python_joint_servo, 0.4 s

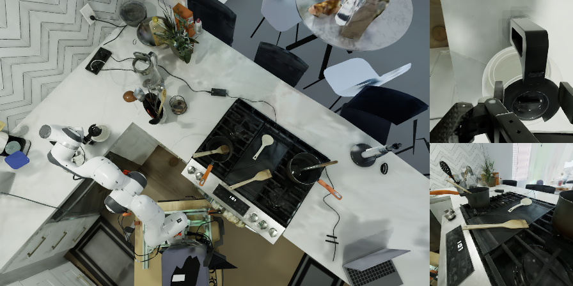R joints 27 37 26 -63 -25 106 95, 583 508 154, 19 2 -98, 68 72 14, 53. Camera 155 -284 1491, 24 -2 -97, -7 -100 0
arm.servo_j([0.479, 0.641, 0.447, -1.102, -0.432, 1.848, 1.666])
arm.gripper.move(0.053)

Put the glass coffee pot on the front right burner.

arm.servo_j([0.524, 0.723, 0.431, -0.995, -0.459, 1.814, 1.657])
